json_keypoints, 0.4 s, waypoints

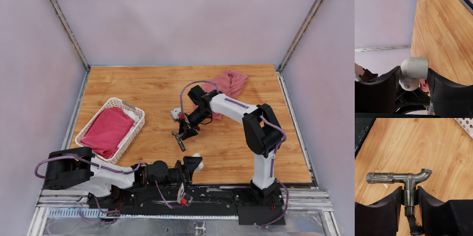R 247 13 90, -40 72 -57, 89 45 -6, 29. L 98 -48 139, 20 -95 -22, -12 20 -97, 50. Camera -182 18 953, 52 1 -86, 1 -100 -1
{"right": {"points": [294.6, -73.4, 158.0, 225.0, 1.9, 91.0, 268.6, 23.8, 88.1]}, "left": {"points": [74.7, 66.4, 165.4, 94.3, -41.1, 104.7, 102.4, -55.2, 172.6]}}

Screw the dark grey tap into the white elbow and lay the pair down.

{"right": {"points": [274.2, -115.9, 187.4, 212.3, -21.9, 144.6, 230.0, -12.5, 144.4]}, "left": {"points": [75.3, 66.6, 165.4, 96.8, -45.4, 125.5, 100.0, -51.0, 152.5]}}
